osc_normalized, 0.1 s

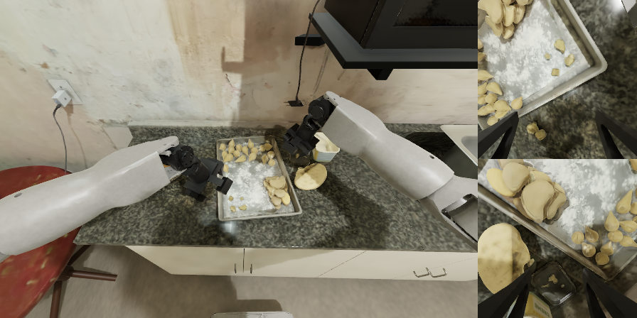R 646 -144 143, 3 22 -97, 69 70 18, 60. L 503 146 141, 15 -32 -94, -83 48 -29, 88. Base. Head 0 50. Camera 163 62 691, 64 0 -77, -1 -100 -1

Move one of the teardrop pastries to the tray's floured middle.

[0.105, 0.049, -0.010, -0.054, 0.002, 0.053, -0.32, -0.019, 0.092, 0.026, -0.052, -0.017, 0.077, -0.99, 0.000, 0.000, 0.000, 0.000, 0.000]
